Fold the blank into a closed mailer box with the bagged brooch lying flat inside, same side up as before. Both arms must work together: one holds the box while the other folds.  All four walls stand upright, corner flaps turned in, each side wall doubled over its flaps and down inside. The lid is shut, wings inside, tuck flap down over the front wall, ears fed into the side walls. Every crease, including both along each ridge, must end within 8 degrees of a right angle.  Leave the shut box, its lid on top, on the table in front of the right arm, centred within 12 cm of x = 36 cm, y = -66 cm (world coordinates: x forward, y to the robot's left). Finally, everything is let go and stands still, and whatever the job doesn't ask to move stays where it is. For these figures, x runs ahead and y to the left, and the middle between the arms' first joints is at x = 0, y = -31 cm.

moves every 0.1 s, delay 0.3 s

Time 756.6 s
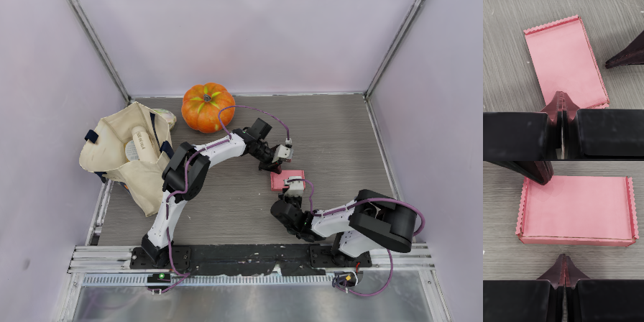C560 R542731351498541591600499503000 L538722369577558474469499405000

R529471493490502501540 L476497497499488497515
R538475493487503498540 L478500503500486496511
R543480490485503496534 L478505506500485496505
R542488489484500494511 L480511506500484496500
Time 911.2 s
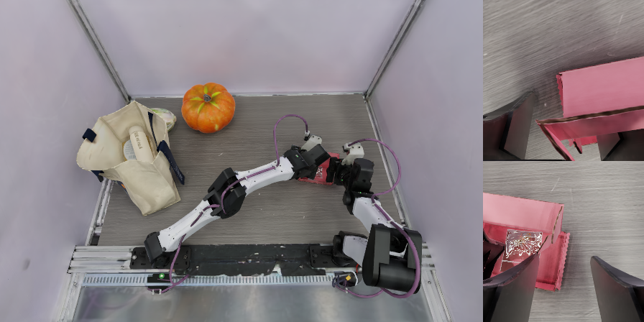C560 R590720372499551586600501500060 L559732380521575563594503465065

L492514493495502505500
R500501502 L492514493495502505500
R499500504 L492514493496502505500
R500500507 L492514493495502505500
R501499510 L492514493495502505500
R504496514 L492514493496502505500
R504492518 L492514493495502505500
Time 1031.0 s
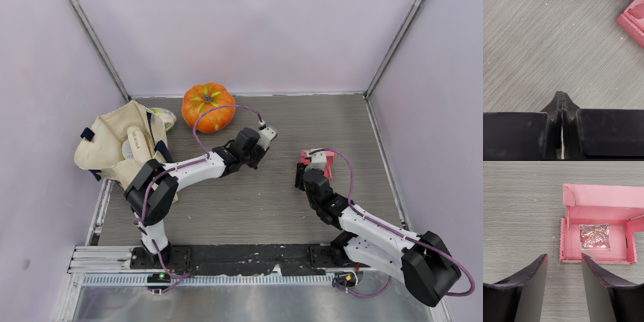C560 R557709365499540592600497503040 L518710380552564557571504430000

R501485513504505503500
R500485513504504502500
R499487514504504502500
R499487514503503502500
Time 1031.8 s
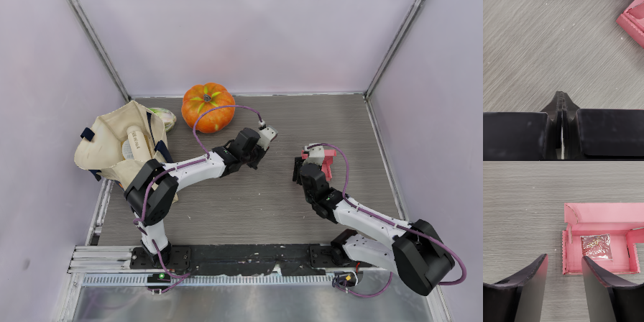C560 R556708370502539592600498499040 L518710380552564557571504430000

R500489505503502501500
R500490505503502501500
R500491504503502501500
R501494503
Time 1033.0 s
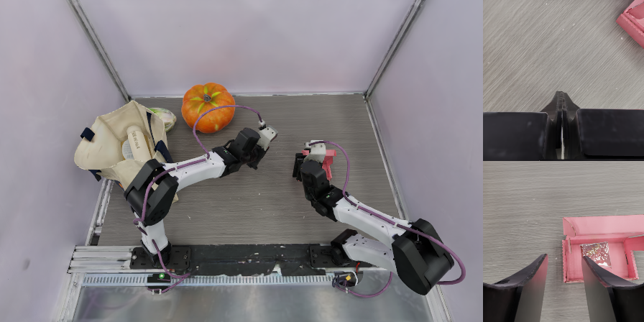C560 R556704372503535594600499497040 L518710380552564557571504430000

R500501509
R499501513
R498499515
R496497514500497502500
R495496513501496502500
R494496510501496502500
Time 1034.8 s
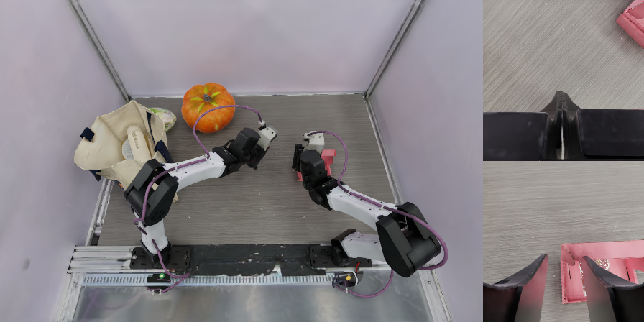C560 R557705380505536593600499495040 L518710380552564557571504430000

hold
hold
hold
hold
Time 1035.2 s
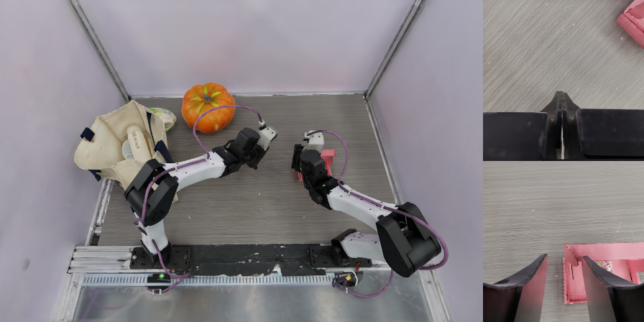C560 R556705380503536593600499497040 L518710380552564557571504430000

R498500500
R496500500
R495500500
R494500500
R493501499
R493501498
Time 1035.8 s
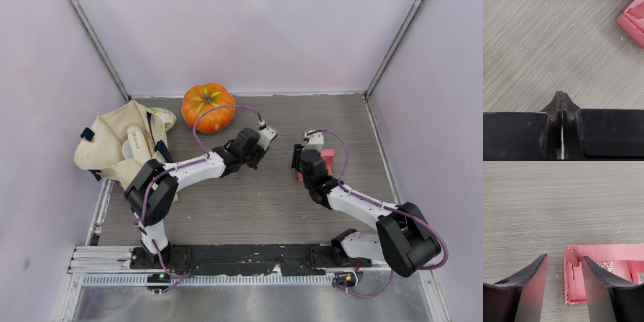C560 R556705381502536593600500498040 L518710380552564557571504430000

R494501498
R495502498
R496502499
R497503498
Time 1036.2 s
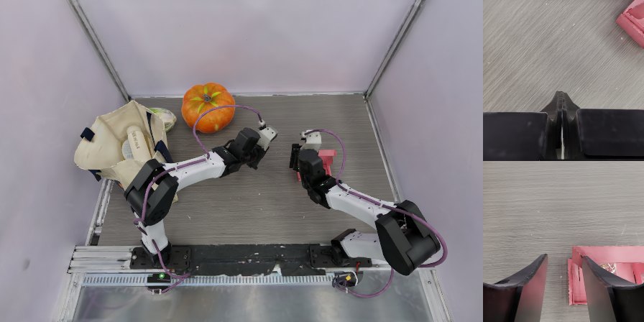C560 R554704381501536593600499499040 L518710380552564557571504430000

R498503498
R498502498
R498502498
R499503498
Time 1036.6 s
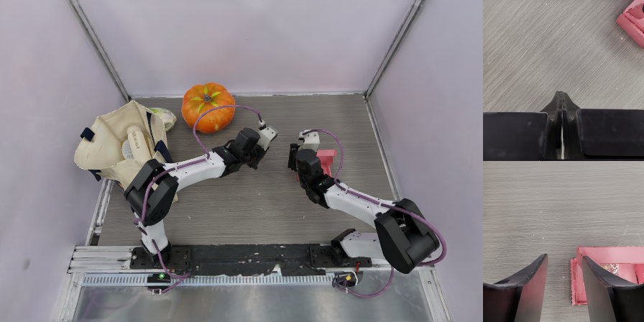C560 R552704381501536593600499499040 L518710380552564557571504430000

R500503498
R500504498
R500504498
R500504498
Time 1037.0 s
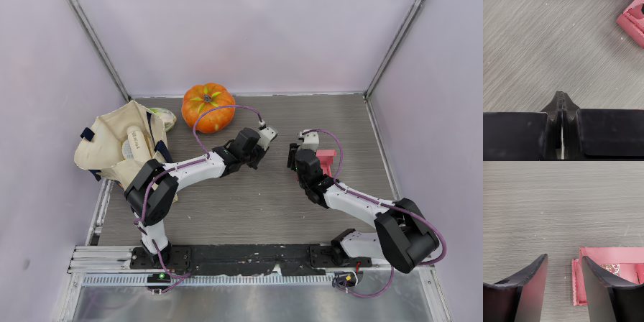C560 R552704381501535594600499499040 L518710380552564557571504430000

R501503498
R501502499
hold
hold
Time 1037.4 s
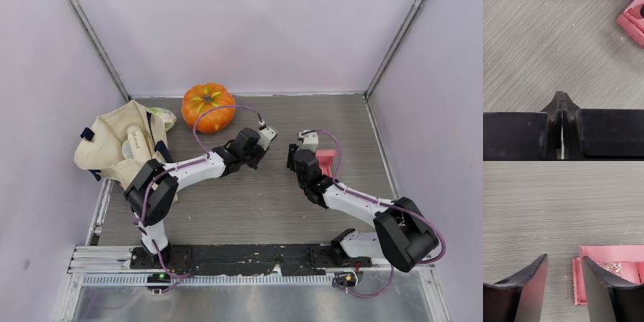C560 R552704381502535593600499498040 L518710380552564557571504430000

hold
hold
hold
hold
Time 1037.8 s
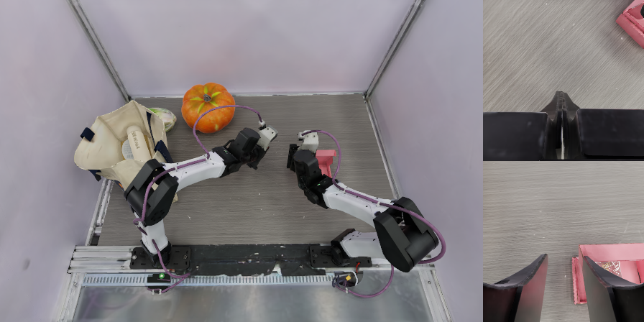C560 R552705380503536593600499497040 L518710380552564557571504430000

hold
R499500500
R498499500
R498500500
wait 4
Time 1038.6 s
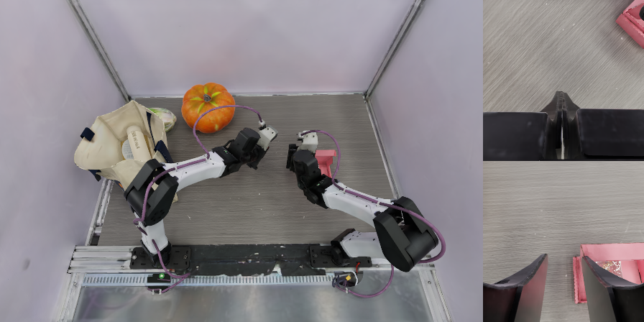C560 R551705380503536593600499497040 L518710380552564557571504430000

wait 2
R502499500
R503499500
R505499499
R507499498
R508500493
R508500488
R507501488
R508507486
R508512485
R508515483497500498500
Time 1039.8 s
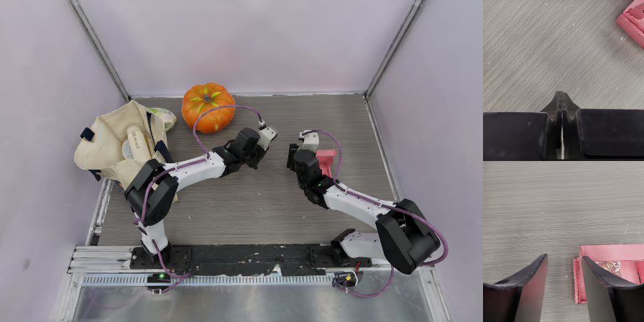C560 R552702380502534594600500497040 L518710380552564557571504430000

R507513483497500498500
R507511483
R507510484
R507512486
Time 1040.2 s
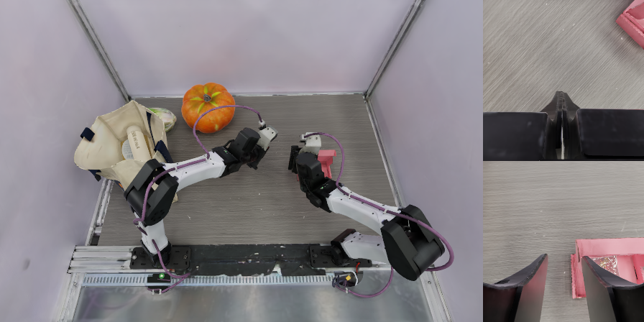C560 R553702378502534594600500497040 L518710380553564557571504430000

R507512489
R506513492
R506513492
R505512493
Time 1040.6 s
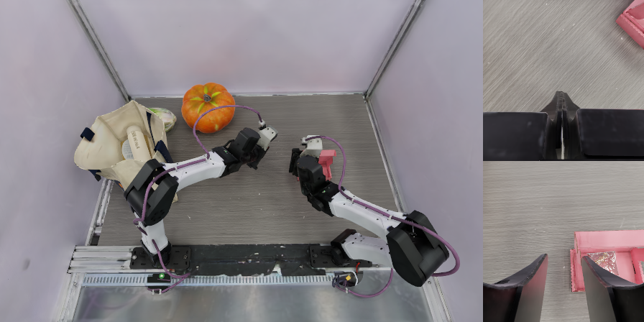C560 R553702375502534594600501498040 L518710380553564557571504430000

R505512493
R504510494
R503505496
hold
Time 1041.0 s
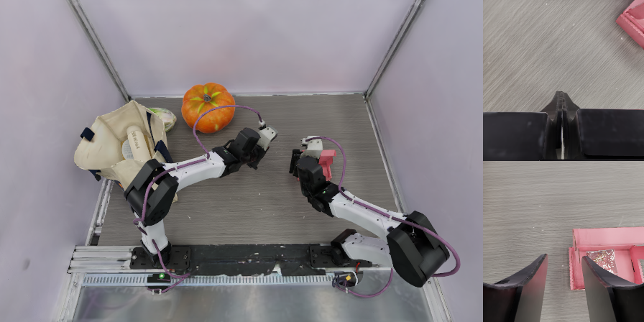C560 R553703374503535594600500497040 L518710380553564557571504430000

hold
hold
hold
hold
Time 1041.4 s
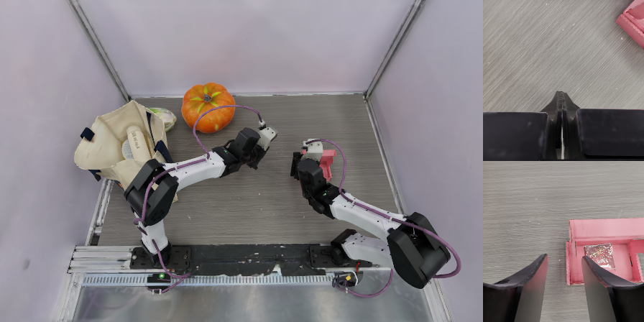C560 R554705373503536593600499497040 L518710380553564557571504430000

R499499508
R498499514
R497498518
R495493520
R491484521504499503500
R490480522506498504500
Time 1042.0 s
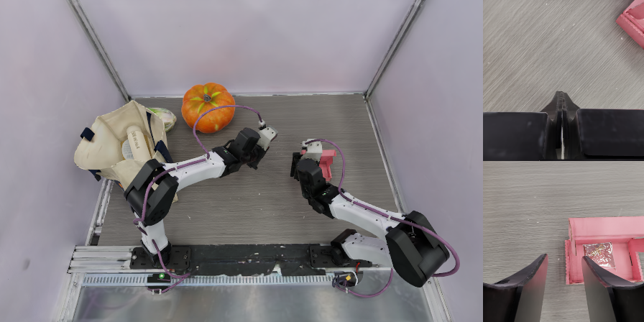C560 R555708373505539592600496496040 L518710380553564557571504430000

R490481521506498504500
R489484519505498503500
R487484517505498503500
R486483515505498503500
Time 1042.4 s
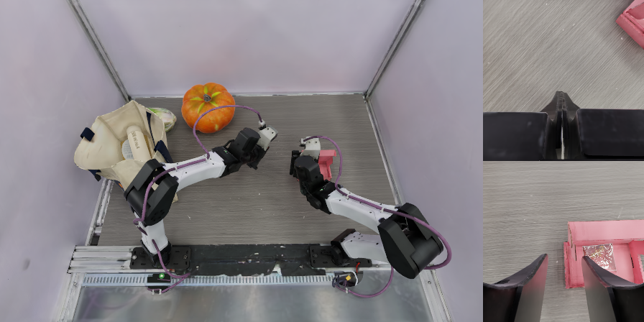C560 R555709376505540592600497496040 L518710380553564557571504430000

R488483513505498503500
R489483511505498502500
R488483511505498502500
R489483511505498502500
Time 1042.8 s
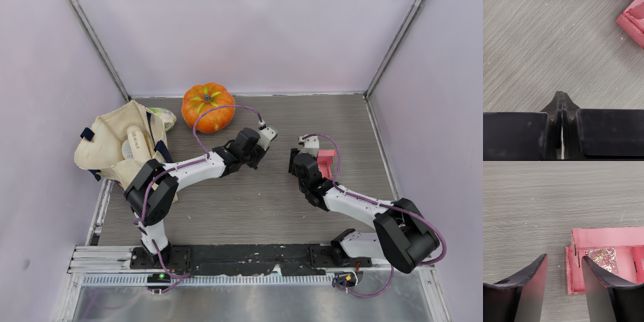C560 R554709378505540592600497495040 L518710380553564557571504430000

R490484511505499502500
R492484511505499502500
R492484511505499502500
R493484511505500502500
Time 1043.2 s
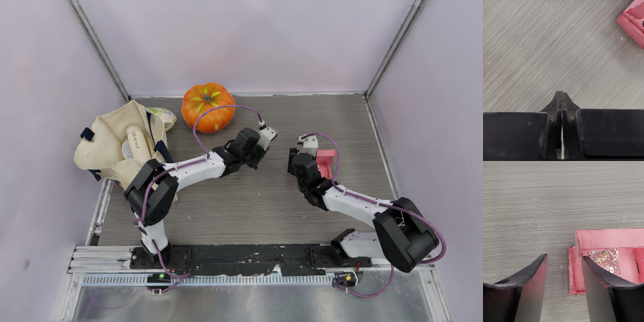C560 R553709378505540592600497496040 L518710380553564557571504430000

R493485509504500502500
R496490506503500501500
R499496502
hold
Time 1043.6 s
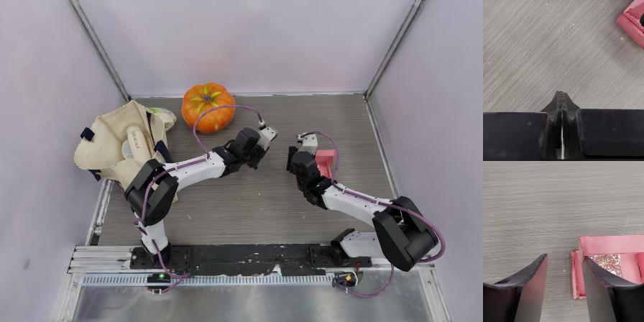C560 R552706379504538593600499496040 L518710380553564557571504430000

R501502499
R501503499
R501503499
R501502499
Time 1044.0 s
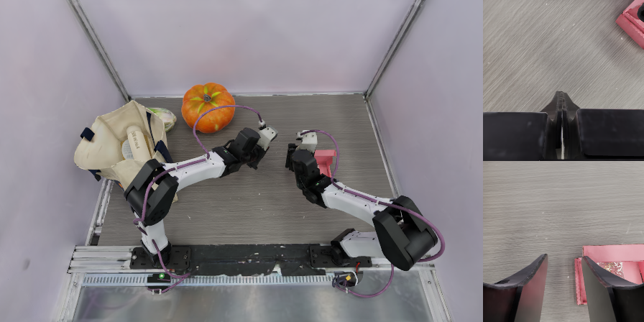C560 R551704381503535594600500496040 L518710380553564557571504430000

R501502499
R501502499
hold
R500502499
R500502499
hold
R501502499
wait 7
R502501499
R504501499
R506501498
R508501497
R508499492
R508497489
R505497490
R504499490
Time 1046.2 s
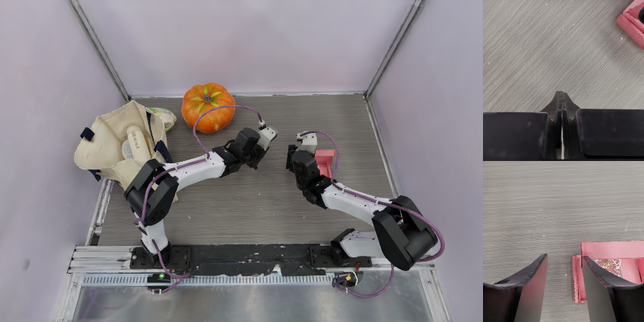C560 R552705380504536593600498496040 L518710380553564557571504430000

R503502490
R503505489
R503503488
R503502488
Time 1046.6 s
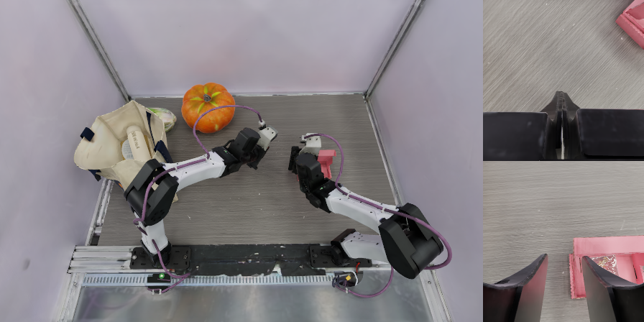C560 R553704378504534594600500496040 L518710380553564557571504430000

R504503488
R503503490
R503503493
R502503495
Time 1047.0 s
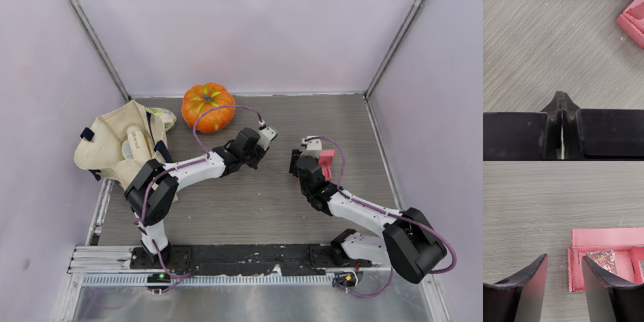C560 R554704375503535594600499497040 L518710380553564557571504430000

R502503496
R502502497
R502502497
R501501497
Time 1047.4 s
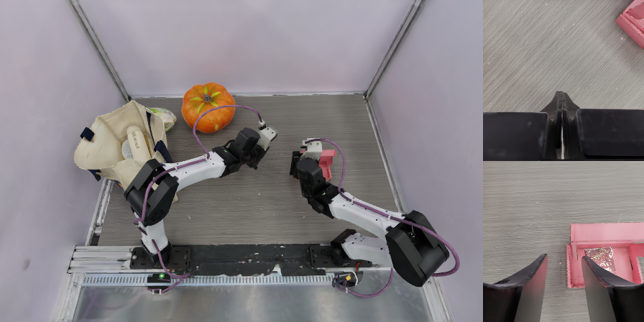C560 R554704374503535594600499497040 L518710380553564557571504430000

R501501498
hold
hold
hold
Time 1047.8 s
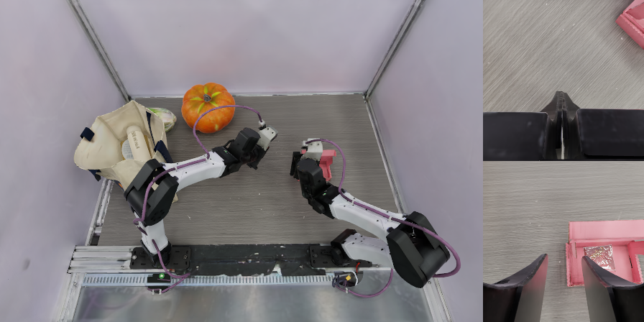C560 R554705373503535593600499497040 L518710380553564557571504430000

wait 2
R506498505
R511496509
R511496509
R508496511
R503495512501496500500
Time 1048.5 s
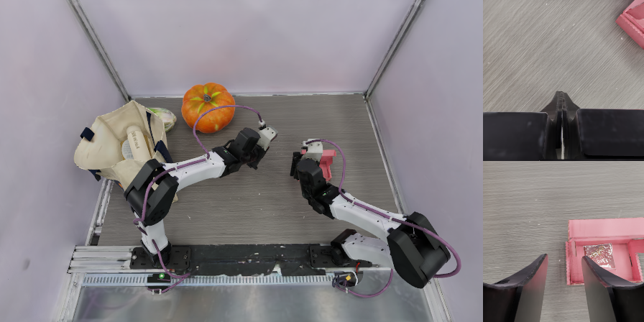C560 R555705373504536593600499496040 L518710380553564557571504430000

R501495512501496500500
R499494513501496501500
R496493514502496501500
R494491515503496501500
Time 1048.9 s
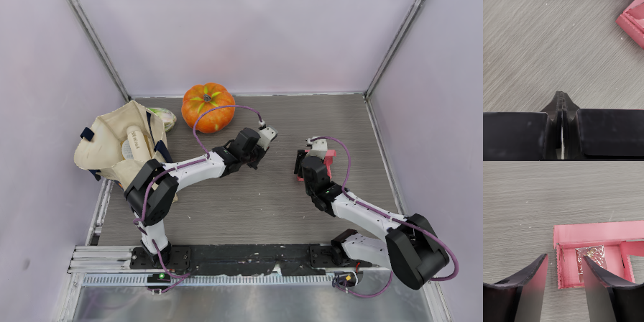C560 R559705375506537593600499494040 L518710380553564557571504430000

R494489517504497501500
R495486515504497502500
R497484514505497502500
R497481514506497502500
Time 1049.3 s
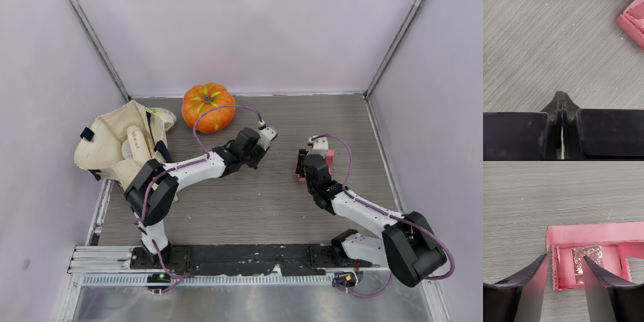C560 R560708376506540592600498495040 L518710380553564557571504430000

R496481513506497502500
R495481512506497502500
R496482511505497502500
R496482511505498502500
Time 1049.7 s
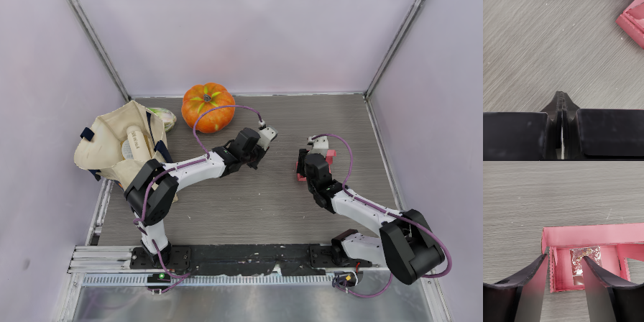C560 R561709377506540591600497495040 L518710380553564557571504430000

R496482511505498502500
R495482511506498502500
R494482511506498502500
R495482511506498502500
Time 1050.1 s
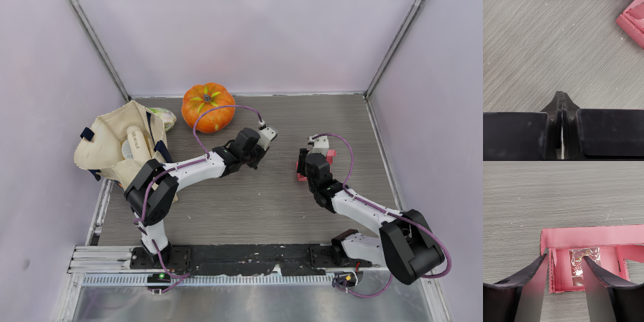C560 R561709377505540591600497495040 L518710380553564557571504430000

R495483510505498502500
R496486508504498502500
R497492505502499501500
R498498501
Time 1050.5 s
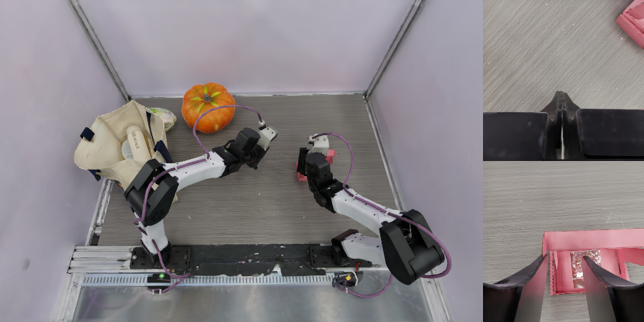C560 R561707378505539592600498496040 L518710380553564557571504430000

hold
hold
hold
hold
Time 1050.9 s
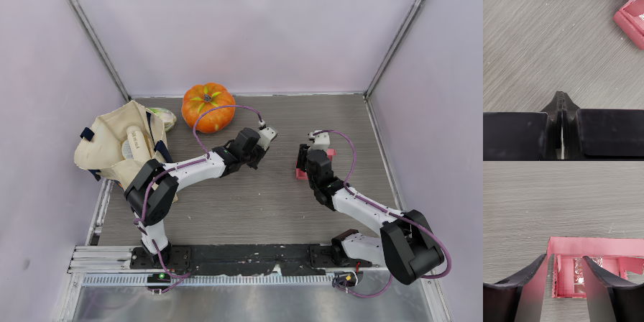C560 R560704380503536593600499497040 L518710380553564557571504430000

hold
hold
R501501500
R502501500
R501501500
R501502499
hold
R501502499
R501502499
R502502499
R501502499
R501502499
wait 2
R501501497
R500501495
R500501492
R499500489
R497500488
R496502488
R497507489
R497509489
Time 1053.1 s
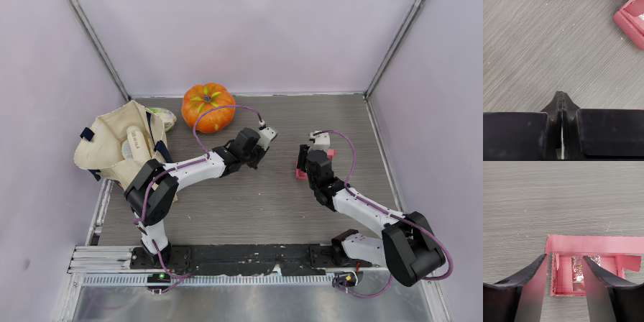C560 R560703379504536593600499496040 L518710380553564557571504430000

R497509488
R498509490
R500508491
R501509493
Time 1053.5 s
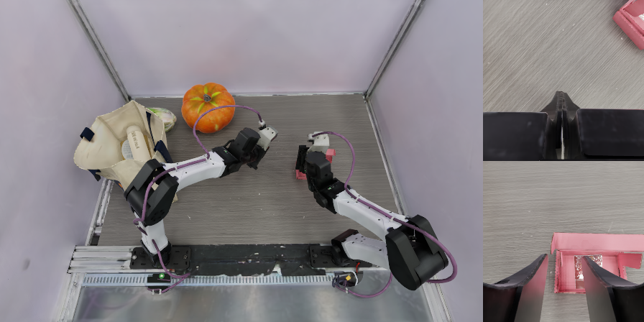C560 R559702378503535594600499497040 L518710380553564557571504430000

R501509493
R501509493
R500509493
R500508494
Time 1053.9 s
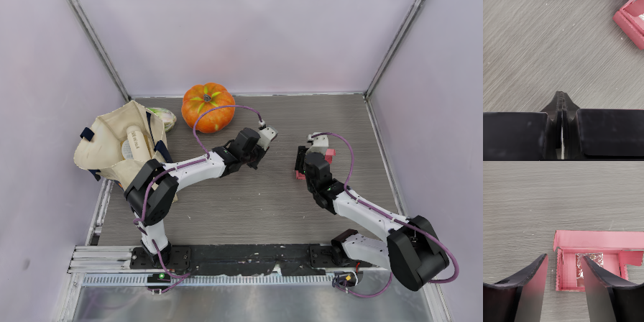C560 R558702377504535594600499496040 L518710380553564557571504430000

R500505496
R500502499
hold
hold
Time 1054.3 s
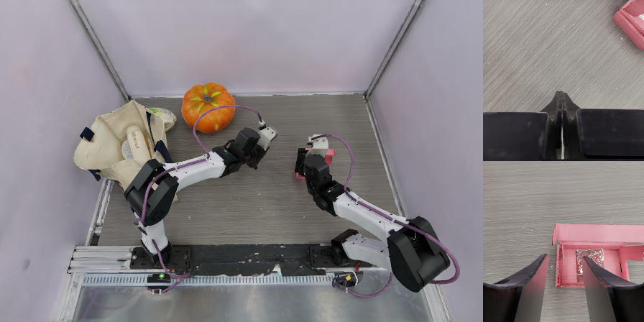C560 R558703375504536593600499497040 L518710380553564557571504430000

hold
R499500501
R497500501
R495500502
R494500503
R495500508
R497498513
R498495516
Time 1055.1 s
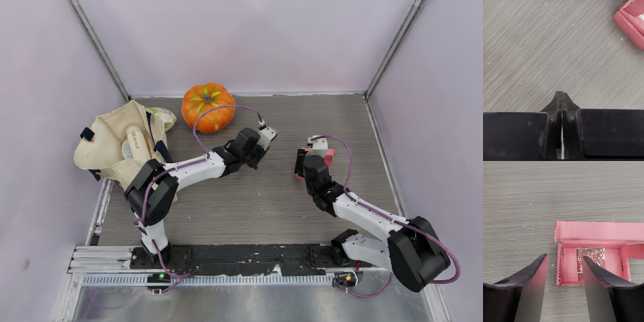C560 R558704375503536593600499497040 L518710380553564557571504430000

R497489518504500502500
R496484521505499503500
R494481520506498504500
R493481520506498503500
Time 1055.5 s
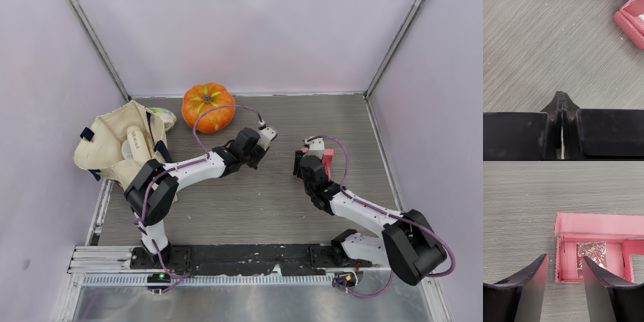C560 R558708375505540591600496497040 L518710380553564557571504430000

R493482520505498503500
R493483518505498502500
R494484516505498502500
R494484514505497502500
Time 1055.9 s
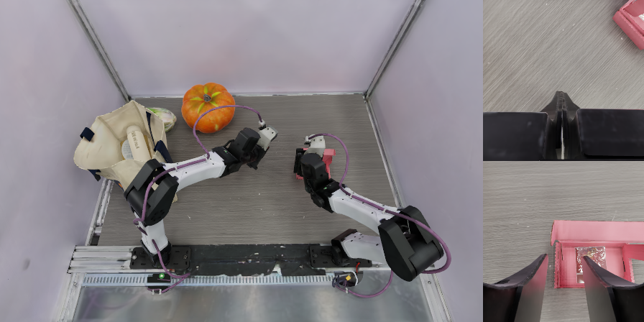C560 R558708377505540592600498495040 L518710380553564557571504430000

R494484512505497502500
R495485512504498502500
R495485511504498502500
R495487510504498502500
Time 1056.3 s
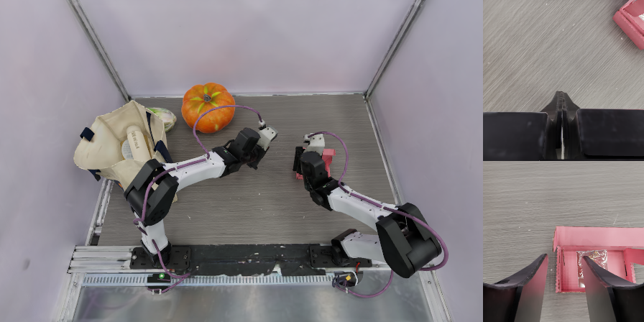C560 R558708379505539592600498496040 L518710380553564557571504430000

R496490507503499501500
R498496503
hold
hold
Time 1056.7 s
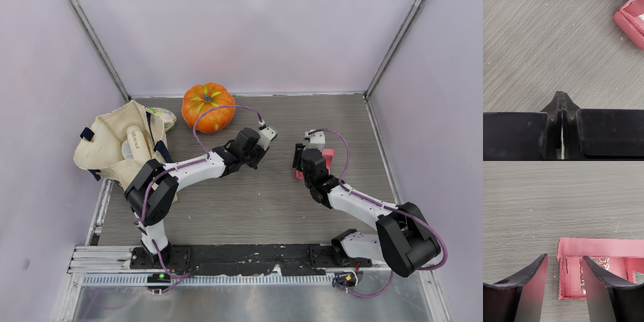C560 R557704381503536593600500497040 L518710380553564557571504430000

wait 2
R502501499
R503501500
R504501500
R506501499
R505501499
R505500498
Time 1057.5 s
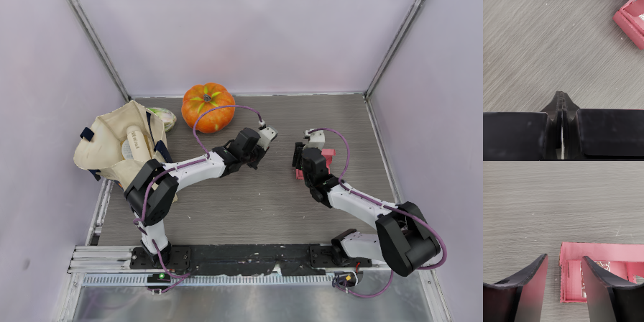C560 R557704382503536593600500497040 L518710380553564557571504430000

R504500498
R505500497
R504500497
R504500497
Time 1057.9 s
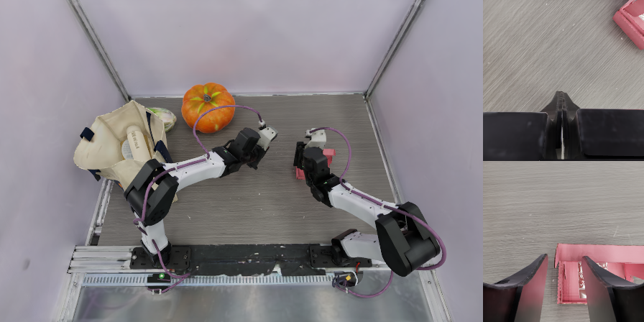C560 R558704382503536593600500497040 L518710380553564557571504430000

R503501496
R504502496
R503502496
R503502496
